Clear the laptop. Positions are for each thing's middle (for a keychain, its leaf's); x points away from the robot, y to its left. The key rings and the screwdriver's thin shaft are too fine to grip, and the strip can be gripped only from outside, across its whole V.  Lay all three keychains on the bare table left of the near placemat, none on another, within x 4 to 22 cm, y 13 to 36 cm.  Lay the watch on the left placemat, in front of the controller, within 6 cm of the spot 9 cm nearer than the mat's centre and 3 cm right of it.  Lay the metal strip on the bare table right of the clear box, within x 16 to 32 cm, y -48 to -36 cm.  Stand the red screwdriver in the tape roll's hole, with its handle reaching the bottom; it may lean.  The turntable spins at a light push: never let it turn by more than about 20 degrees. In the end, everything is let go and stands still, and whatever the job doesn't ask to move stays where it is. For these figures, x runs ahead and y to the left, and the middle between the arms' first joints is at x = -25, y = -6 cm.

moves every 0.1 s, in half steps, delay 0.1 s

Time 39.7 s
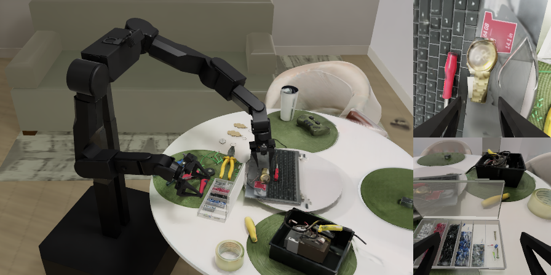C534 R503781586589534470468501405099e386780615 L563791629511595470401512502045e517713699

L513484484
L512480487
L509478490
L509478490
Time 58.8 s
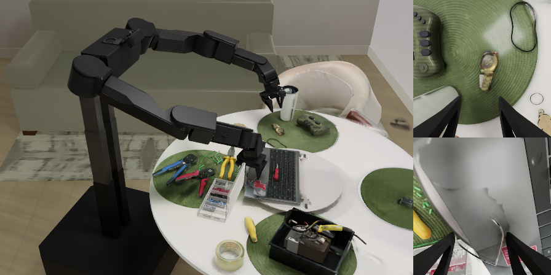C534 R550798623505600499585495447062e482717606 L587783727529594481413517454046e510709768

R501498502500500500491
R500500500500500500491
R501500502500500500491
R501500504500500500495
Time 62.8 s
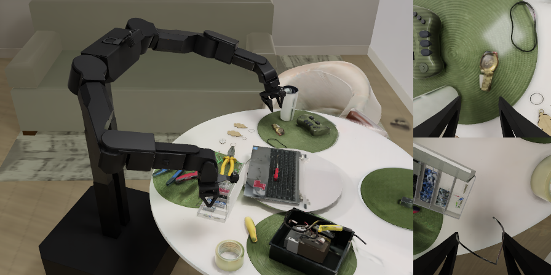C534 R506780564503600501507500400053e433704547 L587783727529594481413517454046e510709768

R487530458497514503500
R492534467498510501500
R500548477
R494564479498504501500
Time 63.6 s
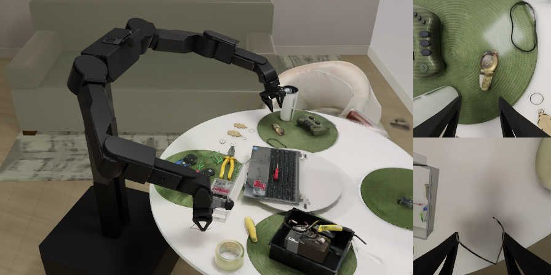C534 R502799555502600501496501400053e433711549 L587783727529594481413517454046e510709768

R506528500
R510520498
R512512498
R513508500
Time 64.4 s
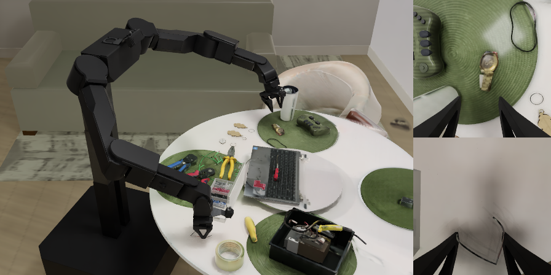C534 R501808555502600501496501400053e436716552 L587783727529594481413517454046e510709768

R513500501
R513498501497498499518
R511496502497498499518
R511494502497498499512
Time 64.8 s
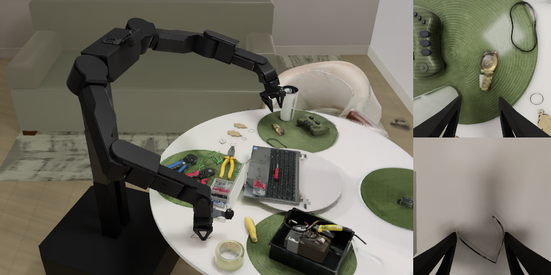C534 R502809555502600501496501400064e437716552 L587783727529594481413517454046e510709768

R511494500
R511494502
R511494502
R511492502
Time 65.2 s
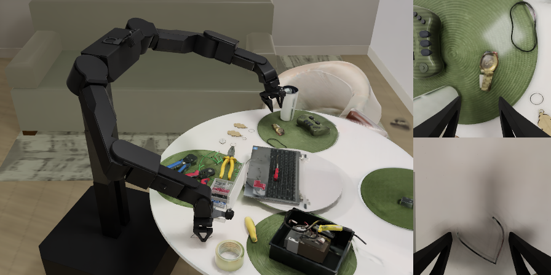C534 R502810554501600501496501400070e437717552 L587783727529594481413517454046e510709768

R510494503
R508494504
R507494502
R504494499
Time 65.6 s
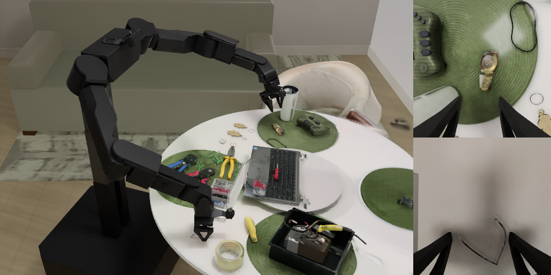C534 R502810555501600501497501400070e438717553 L587783727529594481413517454046e510709768

R503496497
hold
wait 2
R507476495499492496500
R516452492497486492500
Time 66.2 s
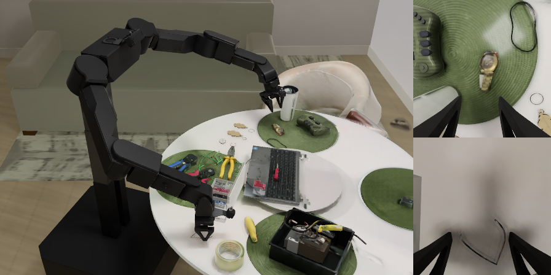C534 R503809555502600500498500400070e437715552 L587783727529594481413517454046e510709768

R517412494496480489500
R507388491495476487500
R504382511494470485500
R504386528494466485500
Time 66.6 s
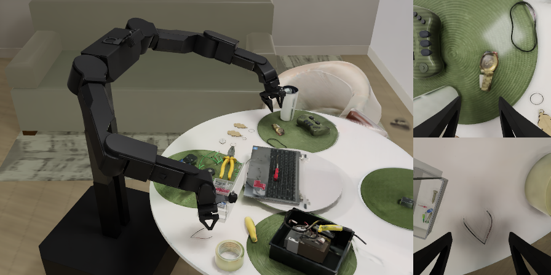C534 R506792553510599497512495401070e434707548 L587783727529594481413517454046e510709768

R518408572496464484500e474476486
R529424591496466484500e495494498
R531450597501472487500
R532466586498476490500
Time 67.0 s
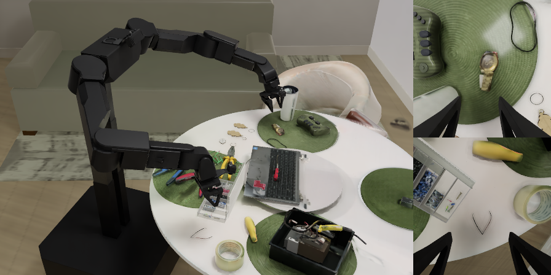C534 R510775563520598495533488406070e429701545 L587783727529594481413517454046e510709768

R536468581498476490500
R526474552499484492500
R528482547500486494500
R538486552497482492500
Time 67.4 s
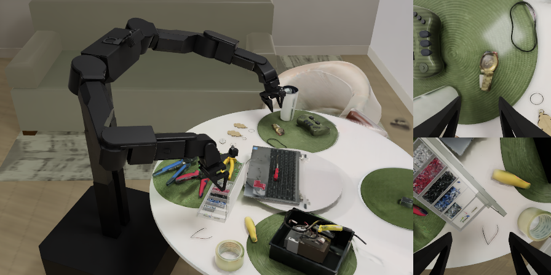C534 R515770575526597496544484411070e434701548 L587783727529594481413517454046e510709768

R552482566497478491500
R538486550500486494500
R536498534498490494470e528514517
R543504529496488495470e534518522
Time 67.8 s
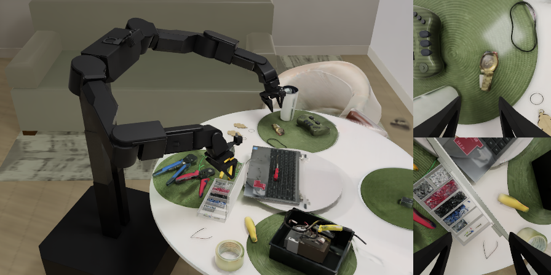C534 R523767586532595497554479418064e442701551 L587783727529594481413517454046e510709768

R557504545500486494482
R540506541500488496500
R540504532498490494500
R547504530497488492500
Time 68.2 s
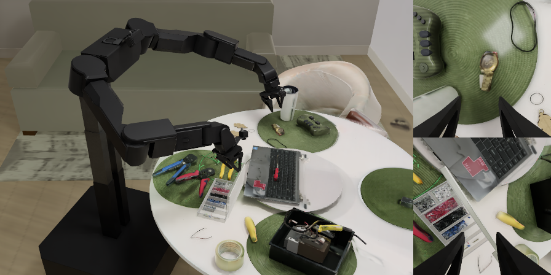C534 R532767594537593499561475425039e449703556 L587783727529594481413517454046e510709768

R558504541497486492500
R542502534499490496500
R540502528497490497500
R548504527496488495500
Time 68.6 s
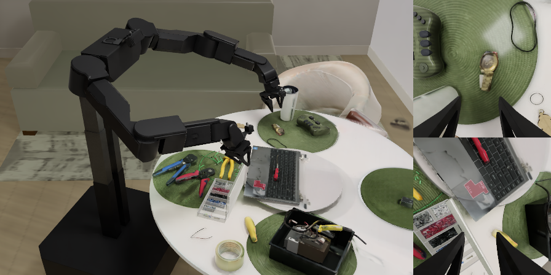C534 R541767602541591502568471432039e457704562 L587783727529594481413517454046e510709768

R558504536495486493500
R540502534498490494500e531508533
R538504529496492495500e530510534
R549506529498490494500
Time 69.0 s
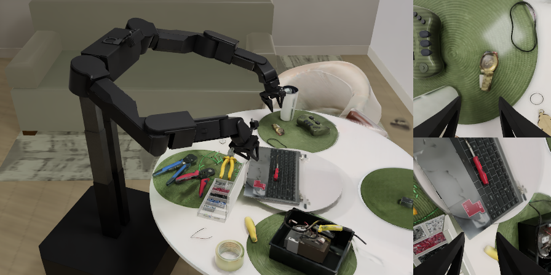C534 R550767610546589503573465441039e464703570 L587783727529594481413517454046e510709768

R558510543498486494500
R541506536499490496500
R538512527498492494500
R542524523495488493500
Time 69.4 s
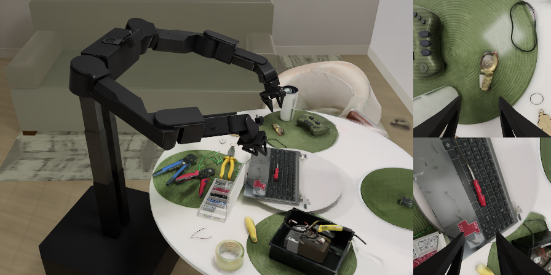C534 R559768619549587508577461449039e471704578 L587783727529594481413517454046e510709768

R547536530494486496500
R533522533497490497500
R528528524496492495500
R530542519495488493500
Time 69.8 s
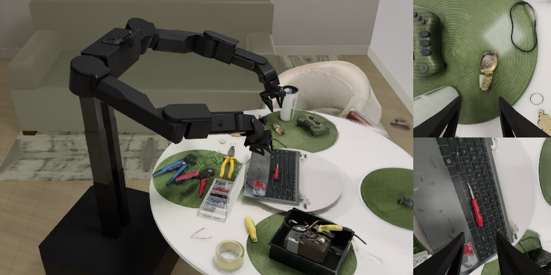C534 R566773627553584512580456459039e477704588 L587783727529594481413517454046e510709768

R529558515494490496500
R519546523497492499500
R509548520498494501500
R512544509496494500500
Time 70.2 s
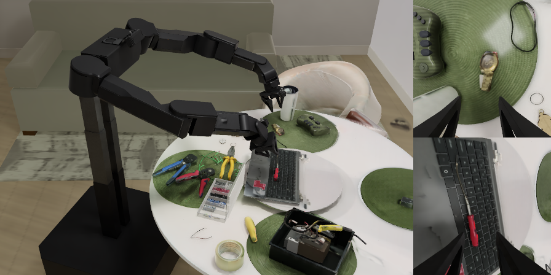C534 R572779632556582515581450468039e482705598 L587783727529594481413517454046e510709768

R510544505496496500500
R506538511497498499500
R503532509498498501500
R501530504
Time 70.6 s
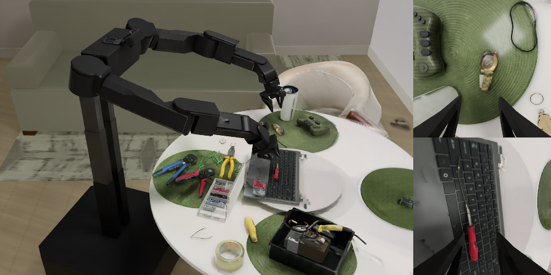C534 R575784634557581516581448473039e484707605 L587783727529594481413517454046e510709768

R503524501498500501500
R501526504500498500500
R500528504500498500500
R500528504499498503500
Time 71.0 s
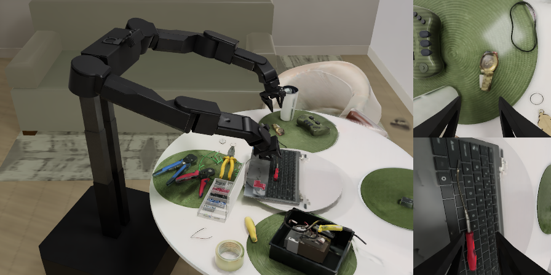C534 R577786636558580517581446475039e485708610 L587783727529594481413517454046e510709768

R497522503
R497516497e498512505
R494512496
R494512502507504502500
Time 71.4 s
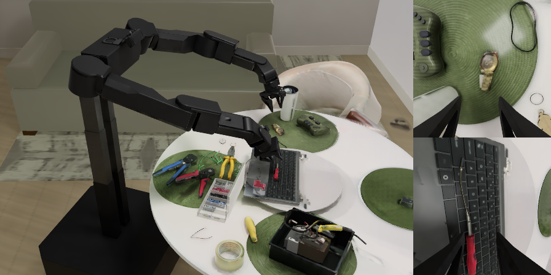C534 R577788636558580516581446479039e485709614 L587783727529594481413517454046e510709768

R494512500
R494512500
R494510500
R497504499
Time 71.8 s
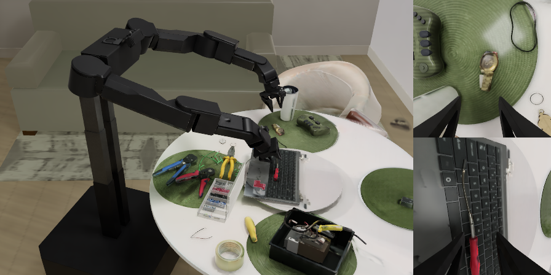C534 R576789637557580517582447477039e485710614 L587783727529594481413517454046e510709768

hold
R500500496
hold
hold
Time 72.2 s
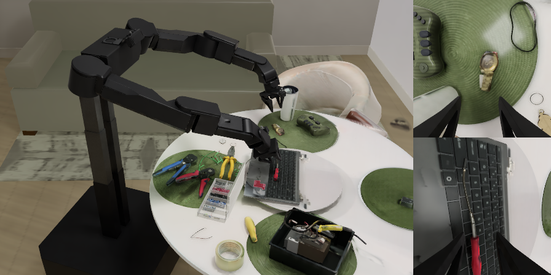C534 R576789637557580517582447477039e485711613 L587783727529594481413517454046e510709768

hold
R496508500499504496500
R493516498498506494500
R486520507
R492518514501500497500
R501508515502498493500
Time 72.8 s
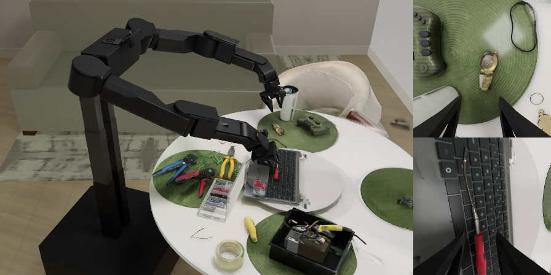C534 R575792635560579514579445474039e484713610 L587783727529594481413517454046e510709768

R500512513502496495500
R498512505
R502512499497500497500
R509508495496500495500
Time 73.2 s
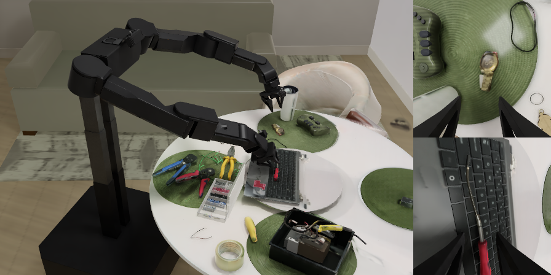C534 R576794637562577516577443472039e483715611 L587783727529594481413517454046e510709768

R504508494
R501506504
R500502506
R500502506
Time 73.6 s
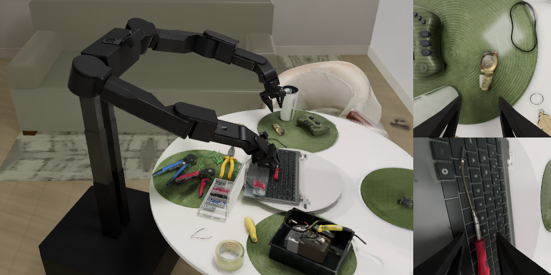C534 R576794635563576516576442471039e483716611 L587783727529594481413517454046e510709768

R500502506
R500502506
R500502506
hold
hold
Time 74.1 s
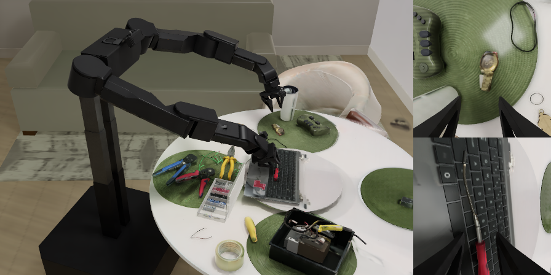C534 R576794636563576516576442473039e483716612 L587783727529594481413517454046e510709768

hold
hold
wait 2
R502506499499500498500
R503512501500500496500
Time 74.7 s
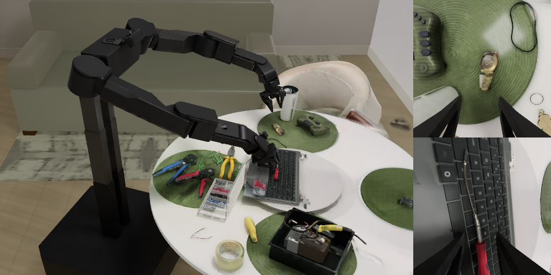C534 R577795636564575515576441473039e483716612 L587783727529594481413517454046e510709768

R501514504
R497518503500500500490
R500500500
R500500500500500500504
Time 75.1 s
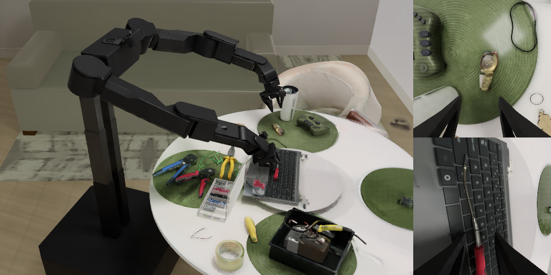C534 R577795637566574516575439474032e483716613 L587783727529594481413517454046e510709768

R501494508504496499510
R501496502502498499507
hold
hold
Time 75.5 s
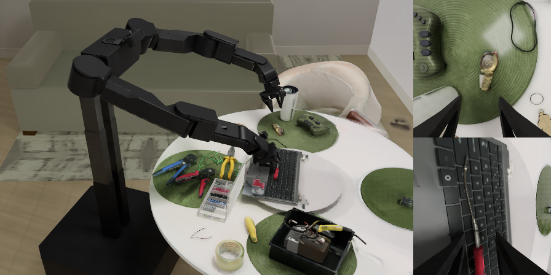C534 R578794637566573517574438474037e484717614 L587783727529594481413517454046e510709768

hold
R498500501501500502483
R497500499500500500483
R502496499500500500491
hold
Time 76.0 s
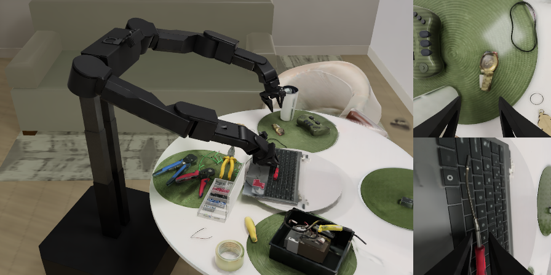C534 R577795638566573517575439474020e484717614 L587783727529594481413517454046e510709768

R503496497
R503498497
R502504495500504500500
R502510493498506501500
